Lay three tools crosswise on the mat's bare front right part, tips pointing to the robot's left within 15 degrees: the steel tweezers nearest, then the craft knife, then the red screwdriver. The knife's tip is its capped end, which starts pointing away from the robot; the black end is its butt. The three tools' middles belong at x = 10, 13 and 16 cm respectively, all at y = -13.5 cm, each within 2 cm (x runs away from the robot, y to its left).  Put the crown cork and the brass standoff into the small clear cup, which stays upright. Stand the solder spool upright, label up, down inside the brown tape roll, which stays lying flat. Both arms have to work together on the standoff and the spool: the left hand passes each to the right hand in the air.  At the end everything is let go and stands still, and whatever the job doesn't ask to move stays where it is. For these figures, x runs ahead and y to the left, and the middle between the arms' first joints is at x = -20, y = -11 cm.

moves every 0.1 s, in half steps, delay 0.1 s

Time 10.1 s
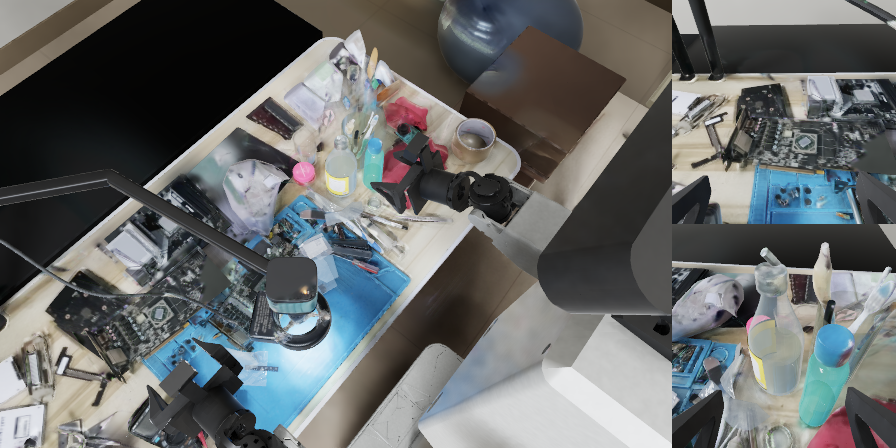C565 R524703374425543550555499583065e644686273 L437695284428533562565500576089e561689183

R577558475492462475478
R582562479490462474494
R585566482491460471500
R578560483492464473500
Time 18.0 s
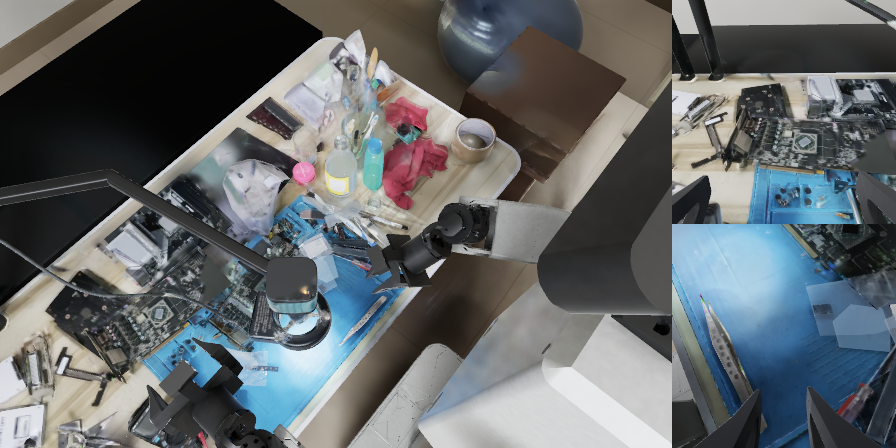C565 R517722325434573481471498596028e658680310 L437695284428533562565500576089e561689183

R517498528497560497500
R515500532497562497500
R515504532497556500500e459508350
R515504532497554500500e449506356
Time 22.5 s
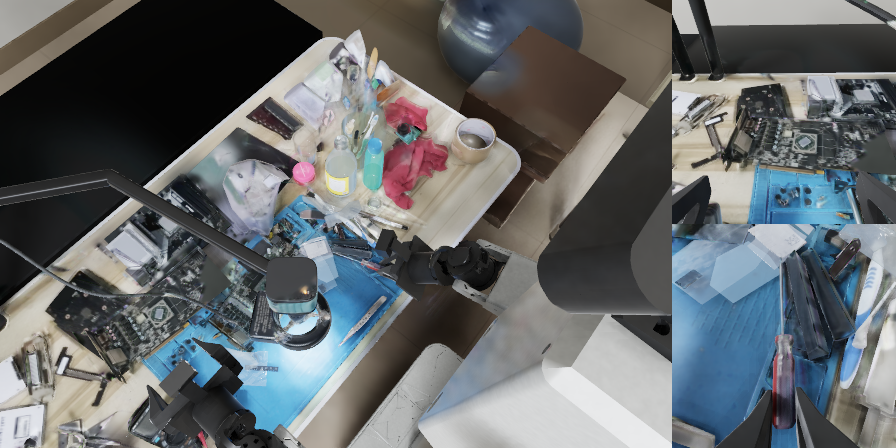C565 R523731335438574525537500593014e645682260 L437695284428533562565500576089e561689183

R485478495496470498490
R477492498493454495490
R475500498492444494490
R472506495492434494490e513516688
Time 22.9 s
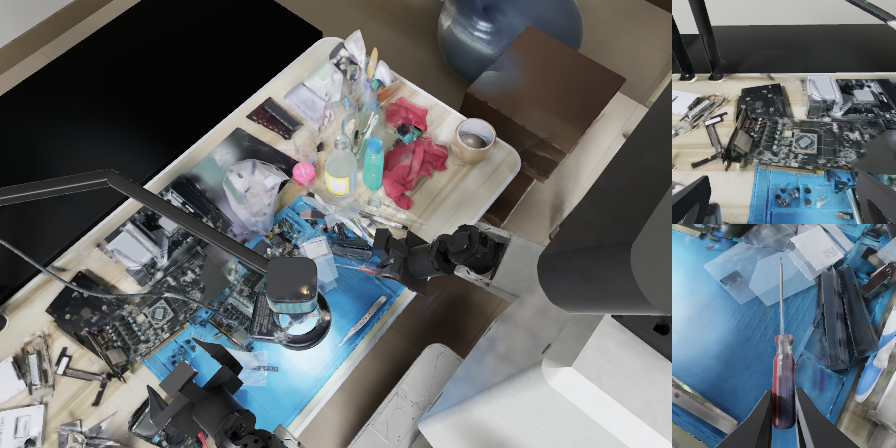C565 R520727332436576508518504598014e649684275 L437695284428533562565500576089e561689183

R469506495492428494490e502510703
R470504499497424497490e492500706
R469502501500422500490e479492704
R470500502505420503490e471484692
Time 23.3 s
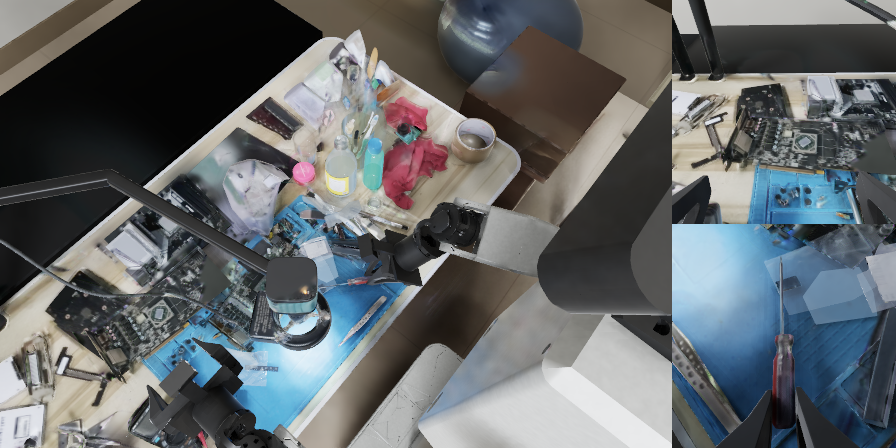C565 R515729328439577481481510598014e650685301 L437695284428533562565500576089e561689183

R471498504509418508490e462480676
R475498508509426511490e459480645
R478500508511436512490e457482618
R482502510509452508490e463486583
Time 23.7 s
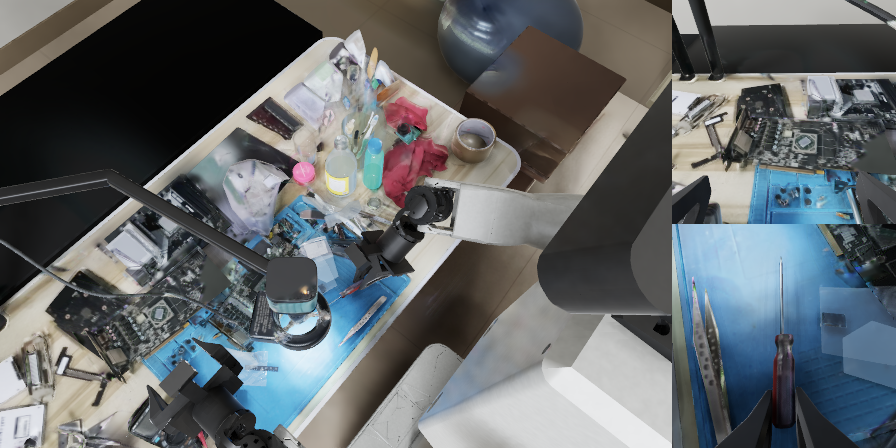C565 R510729326448574457442506581014e645683325 L437695284428533562565500576089e561689183

R486502512508470506490
R489506509504484505490
R496514498501486502490
R502524493500492500490
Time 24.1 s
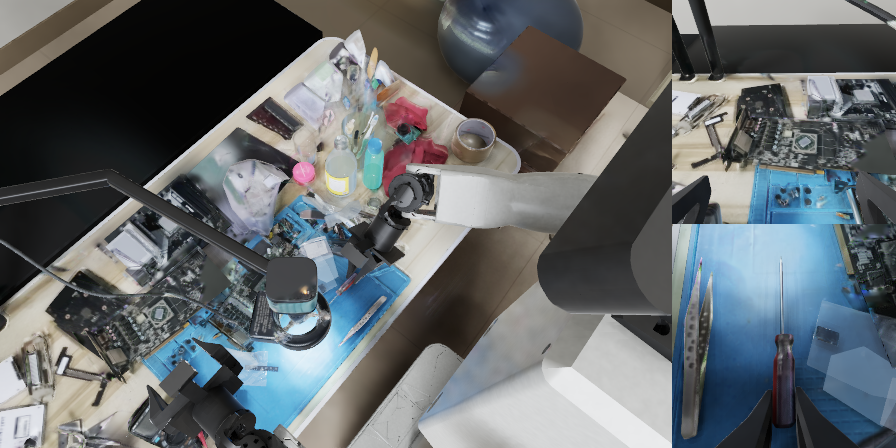C565 R508728329454574452427499568014e639682335 L437695284428533562565500576089e561689183

R502522499
R498514501
R500512497
R499506496500500500514
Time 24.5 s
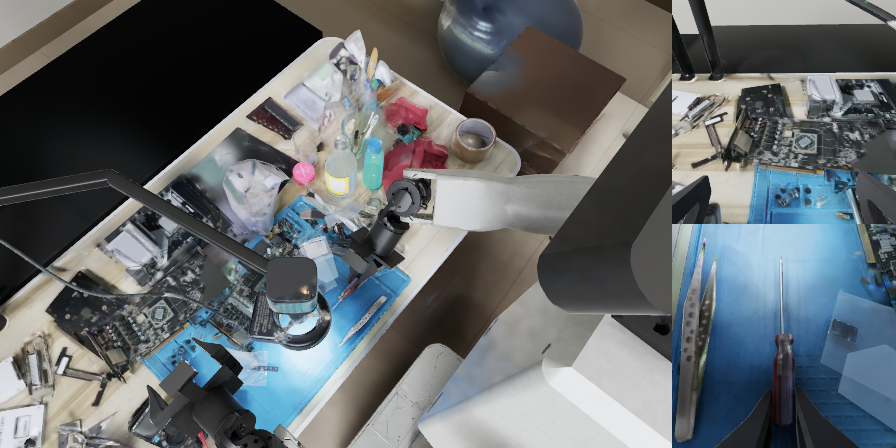C565 R509733328456574450424500566014e639682336 L437695284428533562565500576089e561689183

R500504497500500500511
R500502497500500500510
R500502494
R500502494
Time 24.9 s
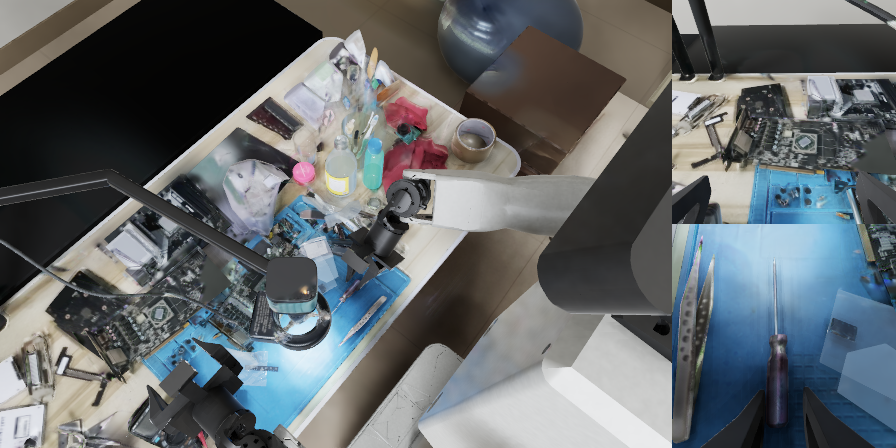C565 R508733328456575450425500566023e639682336 L437695284428533562565500576089e561689183

R502502496
hold
hold
hold
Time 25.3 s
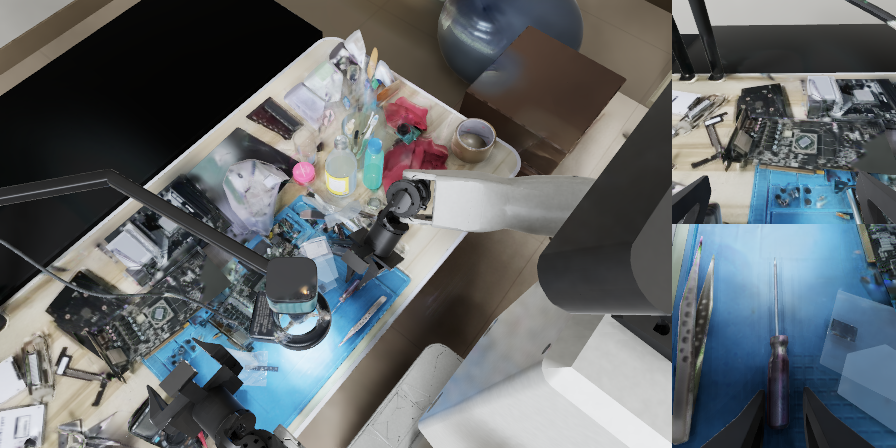C565 R508733328456575450425499566023e639682336 L437695284428533562565500576089e561689183

hold
R504476505
R509452511
R518448527498518501500
R528462544500536500500
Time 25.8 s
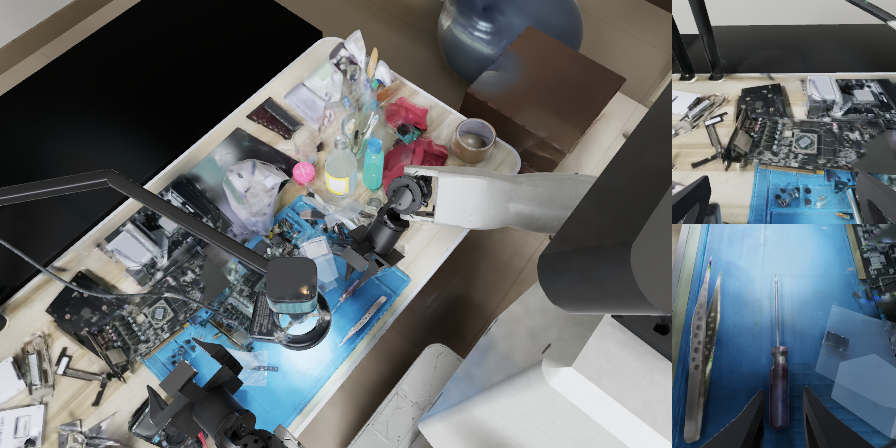C565 R508727328454574451426498567023e640682335 L437695284428533562565500576089e561689183

R541486541499546498508
R538500510496528498508
R536498514494532500506
R520494511496524501500
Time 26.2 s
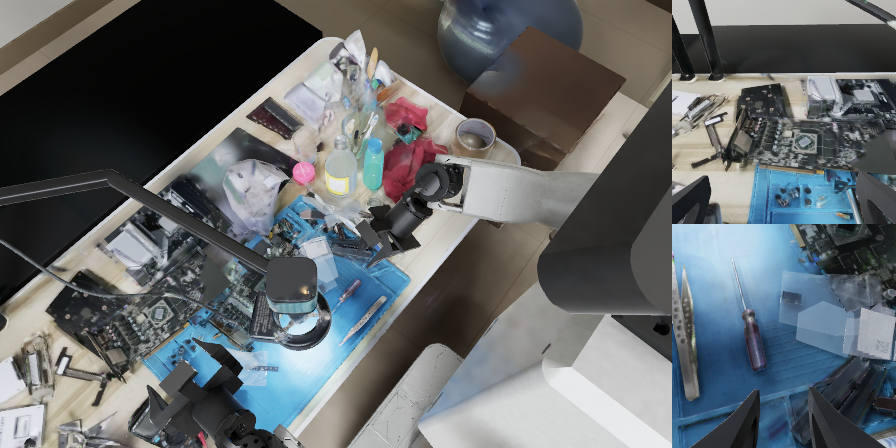C565 R514724337443574464445498584030e650679329 L437695284428533562565500576089e561689183

R525490531498538501500
R538498531496548501500
R545496548497560503500
R549506535493558501500
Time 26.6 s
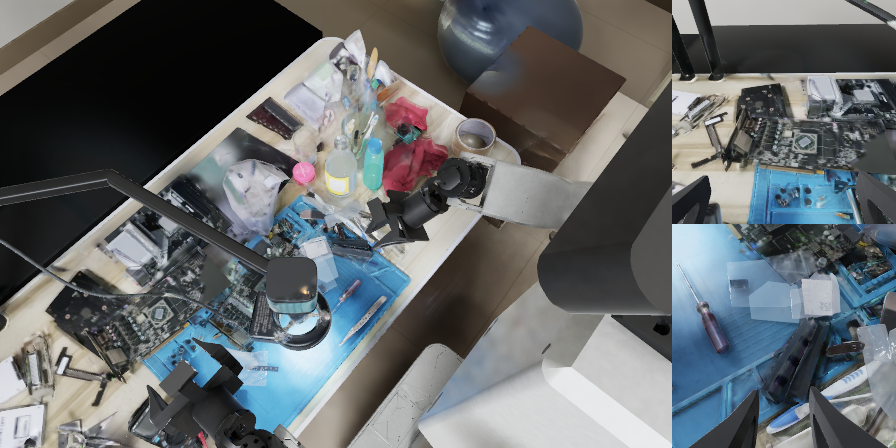C565 R518721348433573484473495596031e655680316 L437695284428533562565500576089e561689183

R546512534491558502500
R544512541494558502500
R538512541495552504500
R535512534495546504500
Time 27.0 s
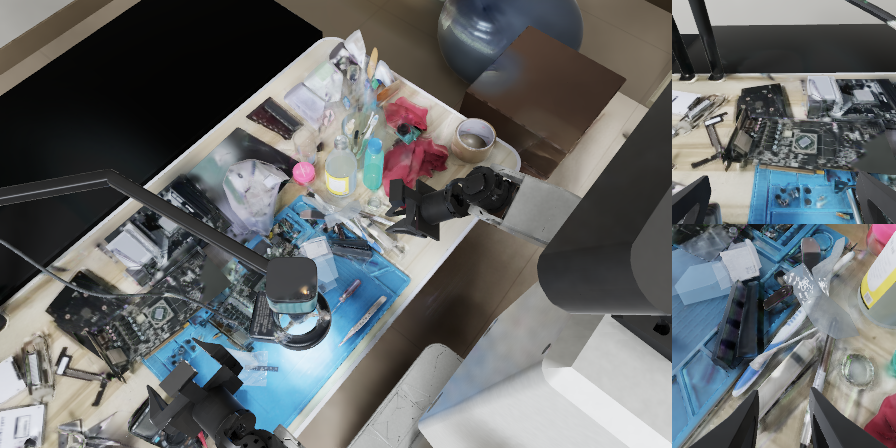C565 R527722357431571510511497599031e655683294 L437695284428533562565500576089e561689183

R524512521495534504500
R515512514496524501500
R504514507497516503500
R499518508498512501500
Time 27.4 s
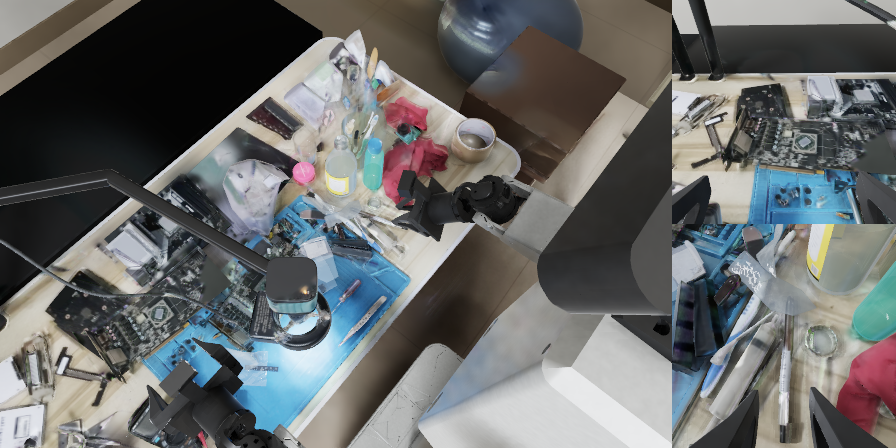C565 R530724362433570524533499594031e650684279 L437695284428533562565500576089e561689183

R494522502498506501500
R490520498
R490512498
R493506501
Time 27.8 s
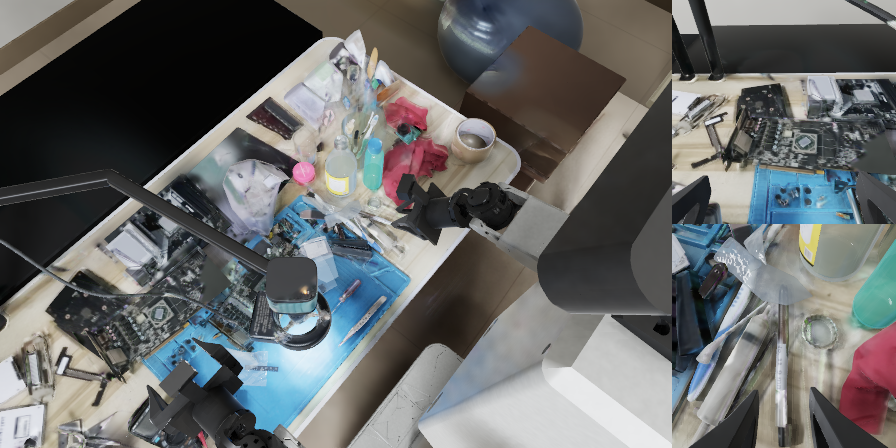C565 R531728362434570526537500593031e648685276 L437695284428533562565500576089e561689183

R497502503
hold
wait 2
R494504502500502500492
R493508504502502499492
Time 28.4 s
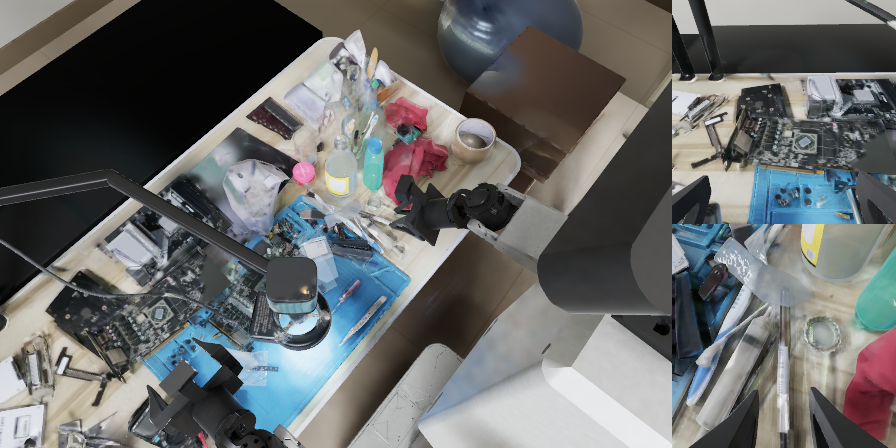C565 R530729362434570526537500593030e647685276 L437695284428533562565500576089e561689183

R491514502500500500495
R491518502
R493520504
R493520504
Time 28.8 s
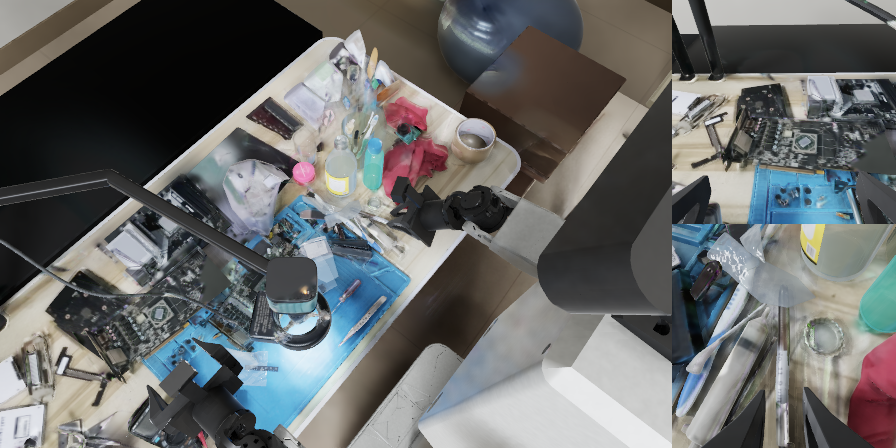C565 R528732363434570527537500593023e645686276 L437695284428533562565500576089e561689183

R491514502
R494512502499502498500
R497504503500502500477
R498502501500500500477
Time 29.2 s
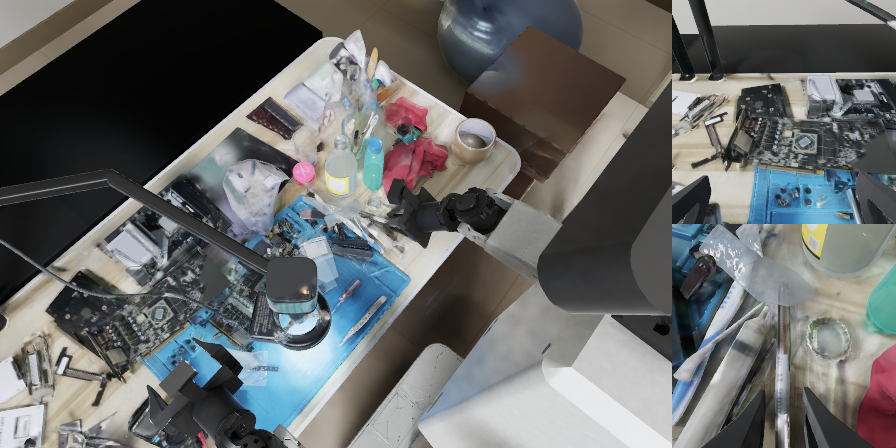C565 R527734363434570527537500593017e644687277 L437695284428533562565500576089e561689183

R502502499500500500490
R503502500500500500492
R502502499500500500492
R502502499499500498492
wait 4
R522498492
R541496483
R540478481
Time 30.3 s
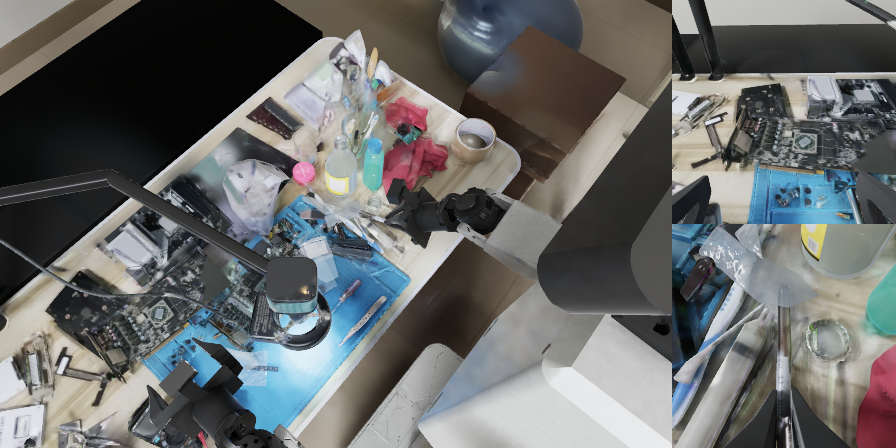C565 R528734363434570527538500593009e644687276 L437695284428533562565500576089e561689183

R528464481500496500492
R496454469501480502492
R476456460503464503492
R467468444503448500492
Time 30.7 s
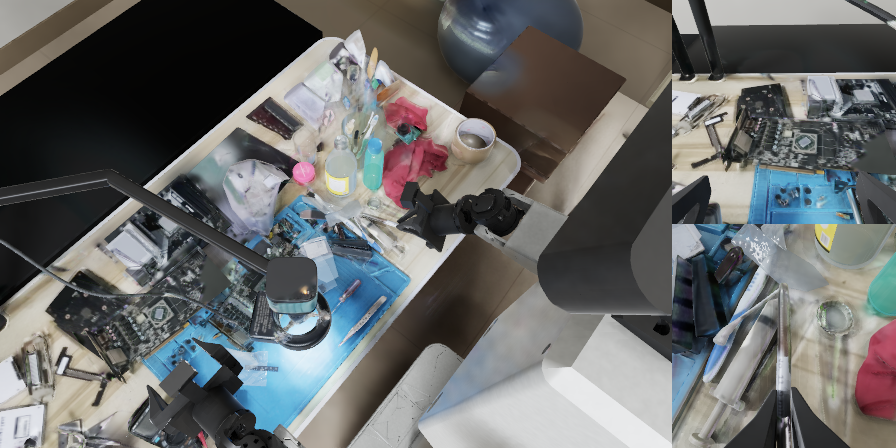C565 R531728357433571521531501595009e651683276 L437695284428533562565500576089e561689183

R464470441503442500492
R460470439503438500492
R456472437504436502492e516488634
R455482436504434502492e499492636
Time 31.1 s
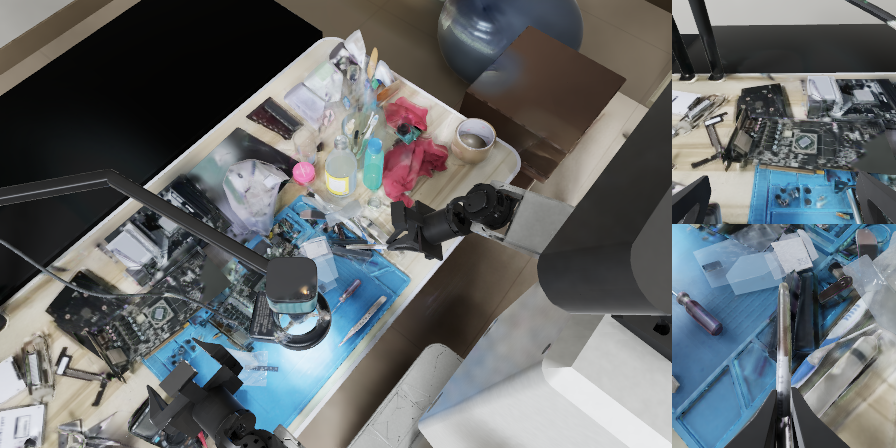C565 R525724343430571495494502600009e658681295 L437695284428533562565500576089e561689183

R456492437504434502492e482494632
R457506447504438502492
R459510459505446503492
R472506477504464502492
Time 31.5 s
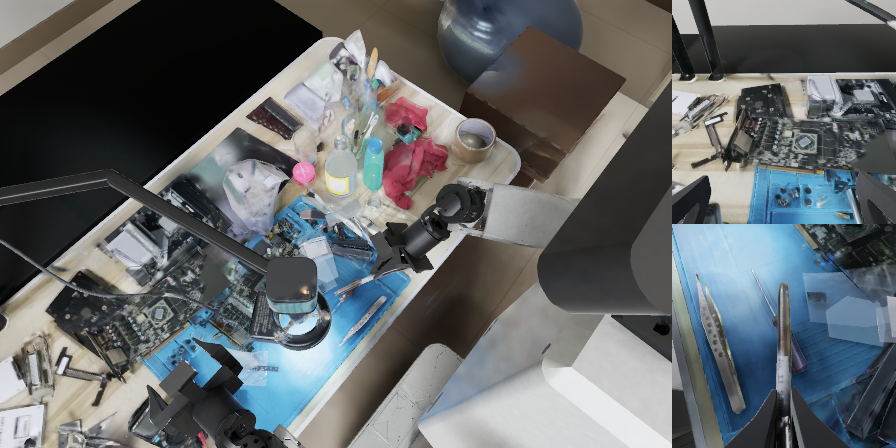C565 R518724329437570468456502590009e656680316 L437695284428533562565500576089e561689183

R474504480504470502492
R474508473503468503492
R477514462500466500492
R477508486503476503492
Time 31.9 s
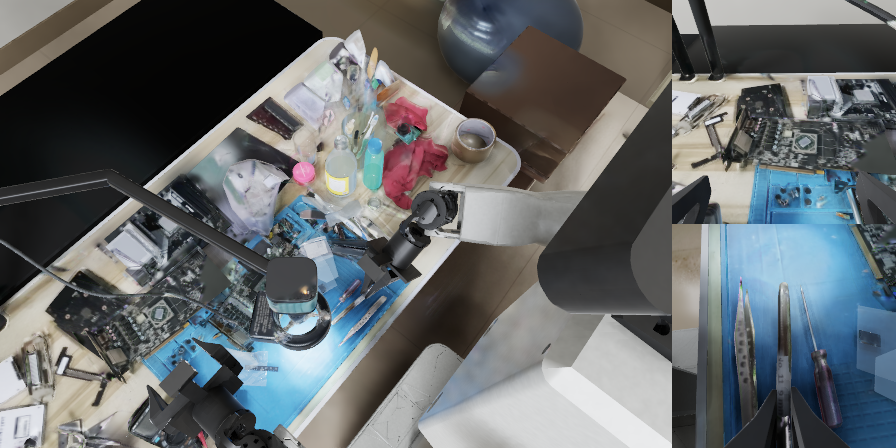C565 R513728320449571451432502573009e648681327 L437695284428533562565500576089e561689183

R480510496503484503492
R488518495501490502492
R495520497
R497518500
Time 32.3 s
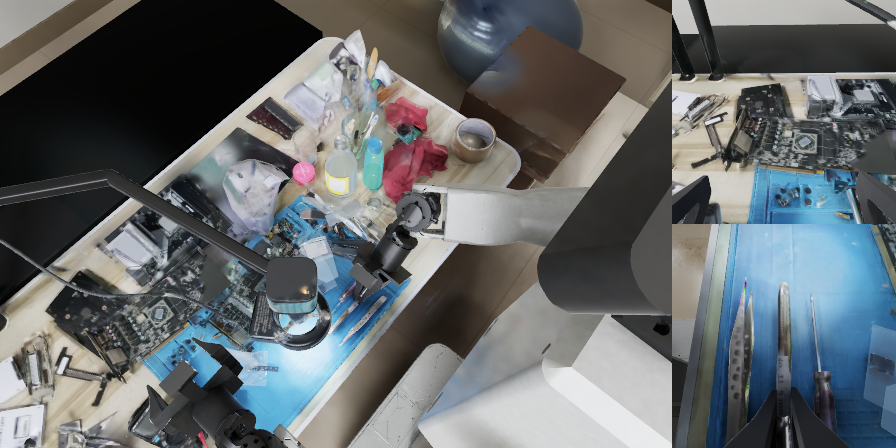C565 R511731319453571448425500566009e643682331 L437695284428533562565500576089e561689183

R499512498
R497508497
R497504497500498503514
R497500497500498503511
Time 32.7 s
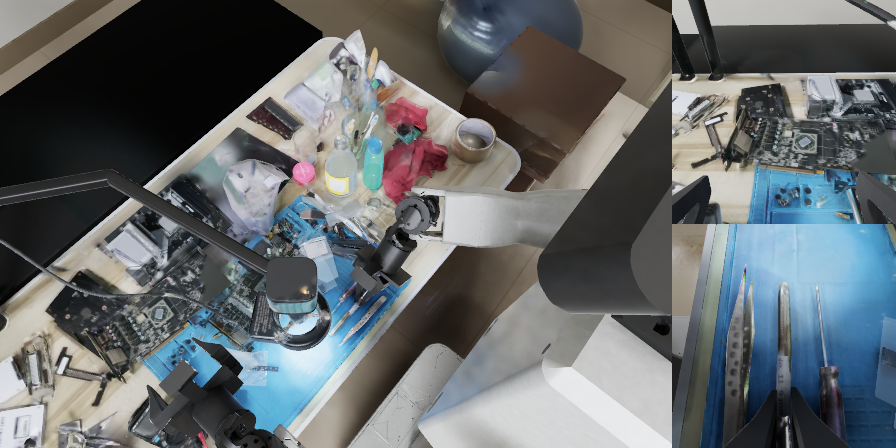C565 R511733319454571447425500566009e642683330 L437695284428533562565500576089e561689183

R499500498500500500510
hold
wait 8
R504474507 L503508503500502497500
R509450513501498502500 L504516507499502496500
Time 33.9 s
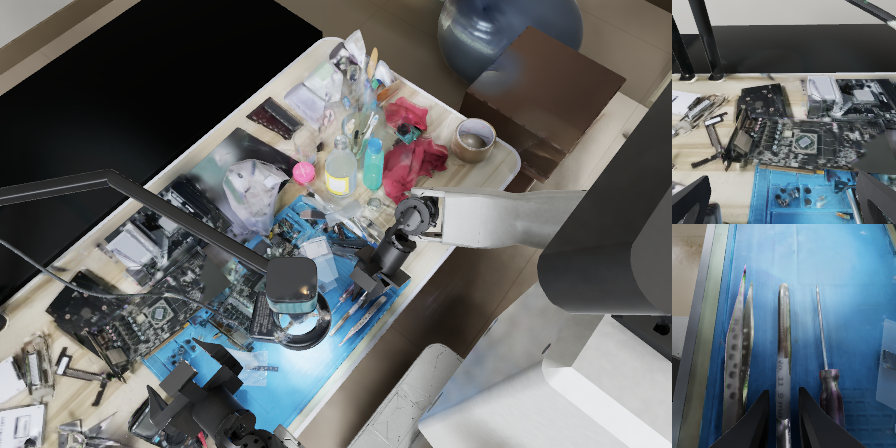C565 R511733318454571447425500566018e642682331 L437695284428533562565500576089e561689183

R512448535517486498500 L505522509498502494460
R519464555532476494500 L505524509499502493460
R516474576543468492528 L503526513499504490460
R512472587547466493528 L503532516498506489460e480506499
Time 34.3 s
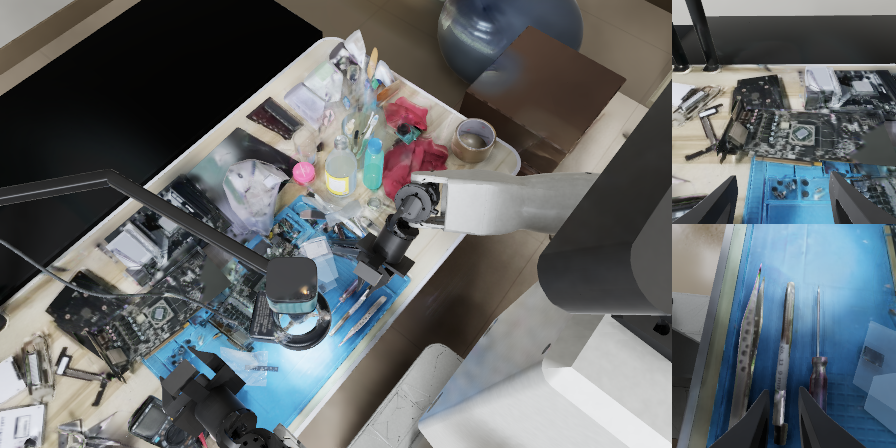C565 R513726321460577450419496558018e642680337 L437698284430535562566500575056e560689183

R511476589550464493516 L502534517497506487471e474508501
R512478587549462492500 L502534517497508484486
R513482584549462492500 L501548528494510478500
R511484589549464492500 L501564541495512476500
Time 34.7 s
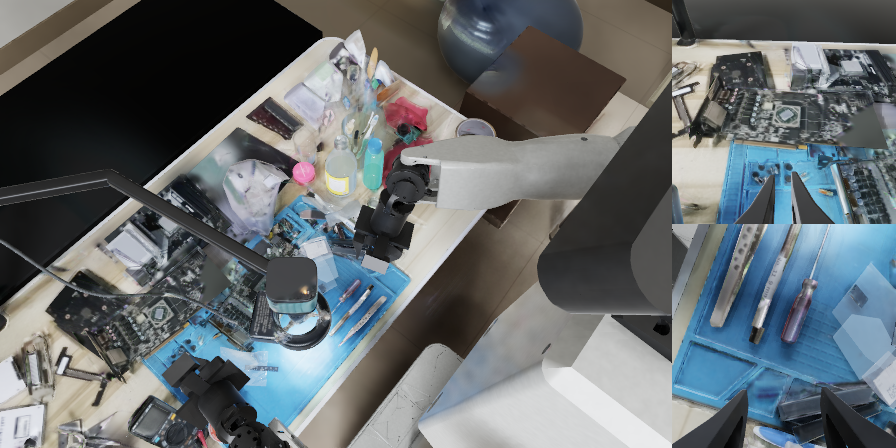C565 R516723339477593472405485529045e637671355 L439706288438545564569493572010e557690185

R511490586549464492500 L501568550494508478500
R511494586546464492500 L505564554497508481500
R511498586546462492500 L507552544499506487500
R512502587547464490500 L504544531501504492500
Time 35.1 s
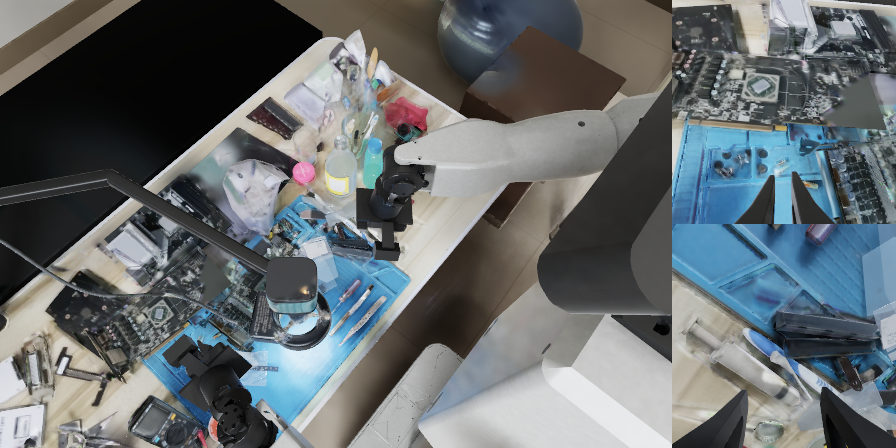C565 R518722352486599496401486502045e634665364 L439718296448554566572487568010e551693189

R513504576543468492500 L503534519
R511504565536474493500 L503530516
R508506549524480495500 L504524510
R507510539517486496500 L501518507e492500497
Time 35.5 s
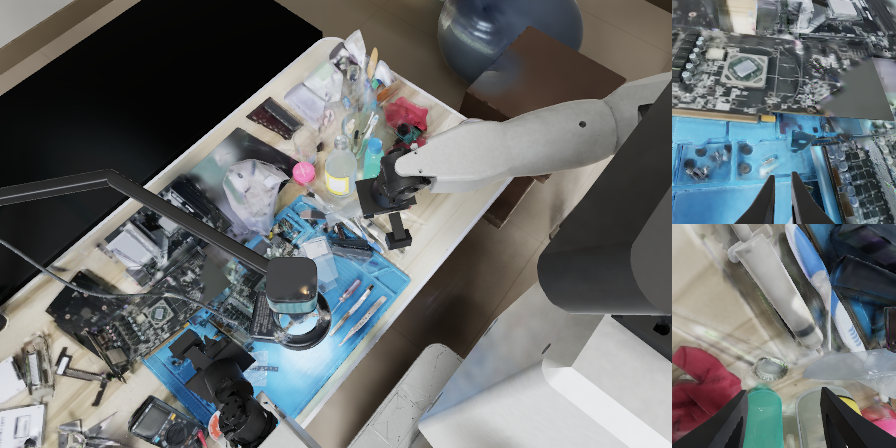C565 R521723367489596525404496474045e633660369 L440727300451557566572484567010e549694192

R507516526513492497500 L501512504e490500495
R507522518509494498500 L501510504
R504524507 L497504500
R504522505 L496502501
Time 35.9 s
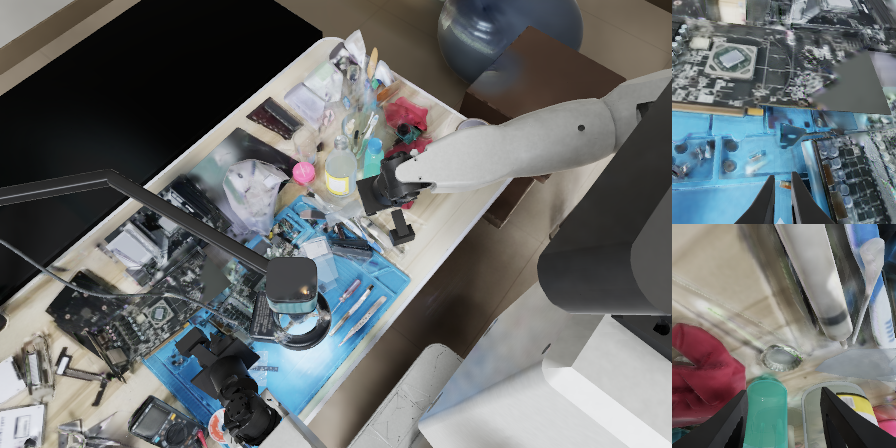C565 R521726372488594532405499467045e634659370 L442729301452557567573483566010e549694192

R504518502 L496498501
R504514499 L496498501
R503510497
R503506497
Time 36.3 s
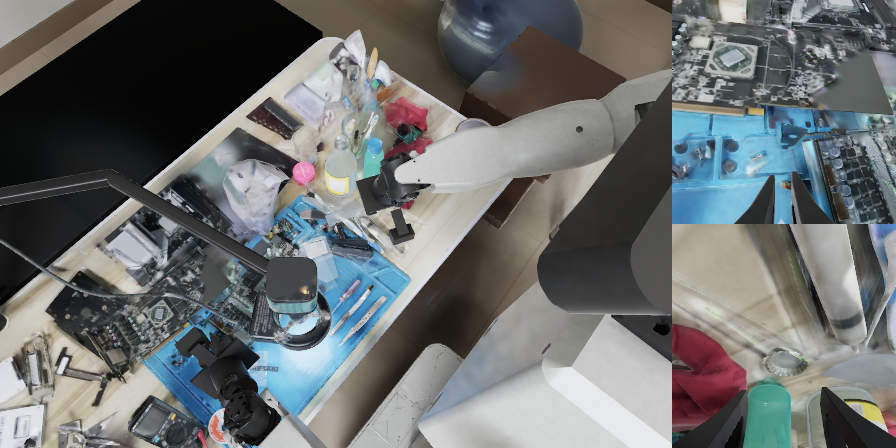C565 R521728374489594533405500467045e634659370 L441729301452557567573483567010e549694192

R503504497
R503504497
R503504497
R503504497
hold
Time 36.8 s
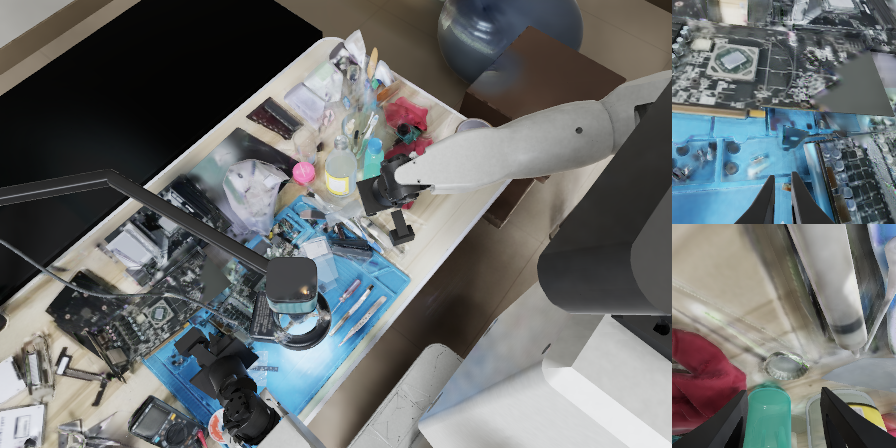C565 R522729373489594533405500467045e634660370 L441729302452556567573483567010e548694192

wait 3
R500506500 L503510503
R498510501 L504520507
R498518501 L502518506
R497520500 L502510506
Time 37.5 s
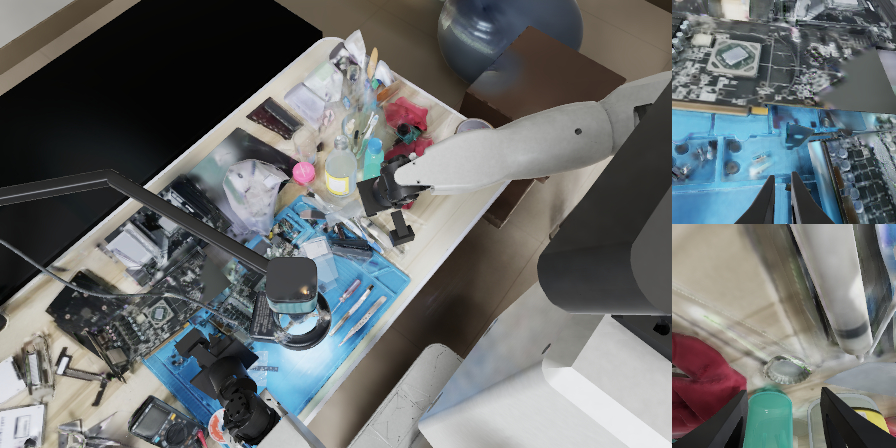C565 R522730374489594533405500467045e634660369 L441731302451556567572483567010e548694192

R497522500
R497522500
R498518501
R498514501
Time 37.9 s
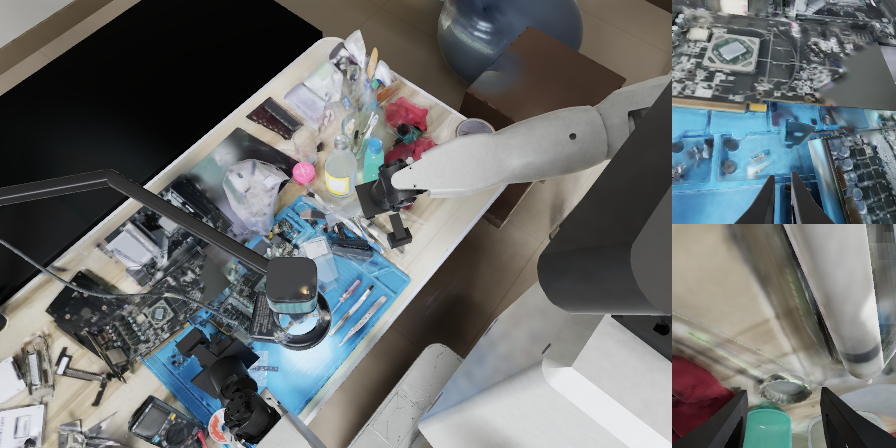C565 R521734374489594533405500467045e633661368 L441732302452556567572483567010e548694193

R498506501500500500460
R499502498500500500460
R497500497500500500469
R500500497500500500470
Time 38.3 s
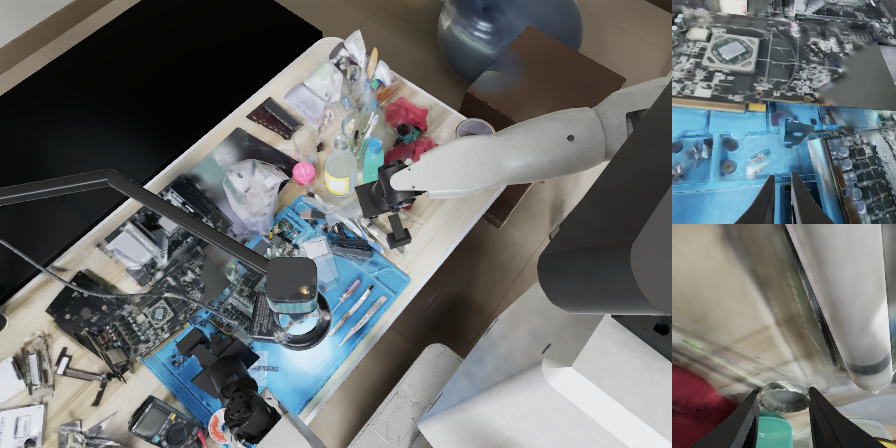C565 R521735374489594533405500468031e633662368 L441732302452556567572483567010e548694193

R499500498500500500470
R500500500500500500470
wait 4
R503476492 L503500500503500495500
R505452485 L503500500508500488500
R485424471493510501490 L503500503509500489500
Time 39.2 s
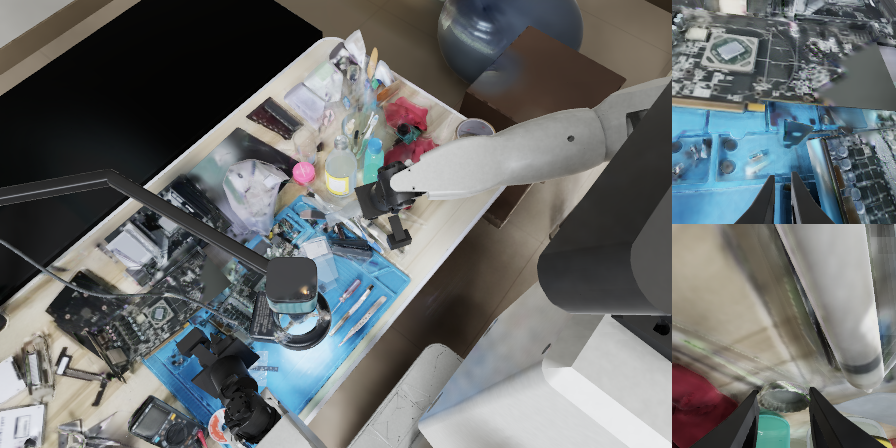C565 R521733372489594532406500467031e632662368 L442732302453556568572481566010e548694193

R471406470486520499490 L500500500508498491500
R449400465482524500490 L501502502505500493500
R428398460478524506490
R416410480476528505490
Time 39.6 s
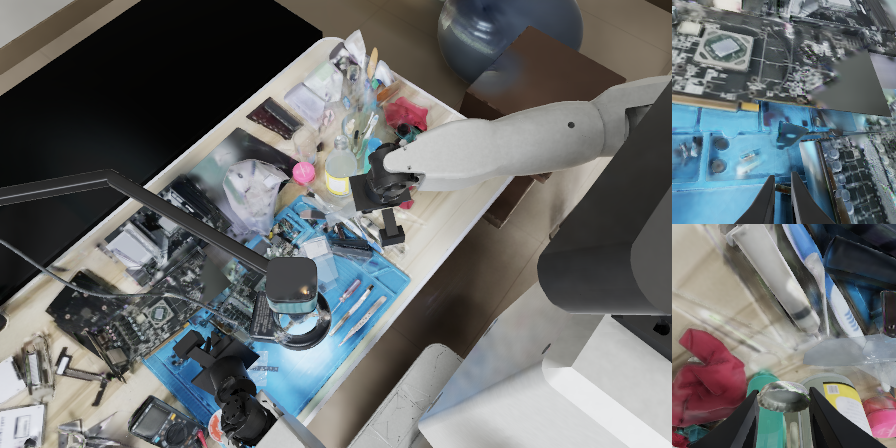C565 R517717366496597524402501481031e627663369 L442732303456555570571474565010e549694194

R413420501473530502490e406492529
R397432534470534502490e397478540
R386434557467538502490e385470542 Le492500491
R381440588467540502490e386468536 Le491500489
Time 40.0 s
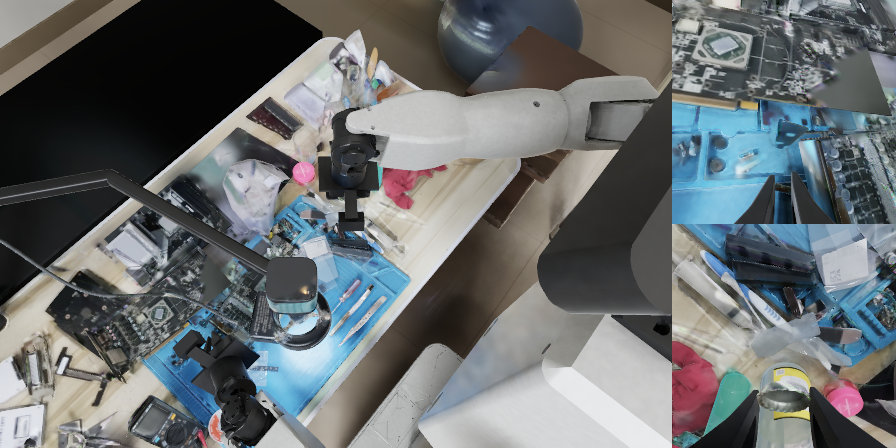C565 R503706365498600506400498499031e611664372 L442732303456556570571473565010e548694194

R381448598469540504490e389466531
R411474599476532503490e417466527
R445496601483526502490
R485522598490516498490
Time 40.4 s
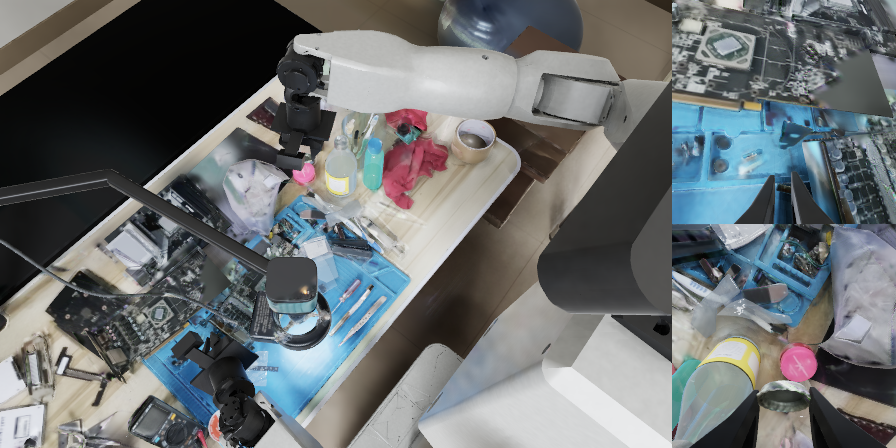C565 R484699382496599487403499523031e594658377 L442732303456556570571473565010e548694193

R512546599493512495490e494472521
R520548584496508495490e505470524
R524534582500508497490
R512516572501508502490
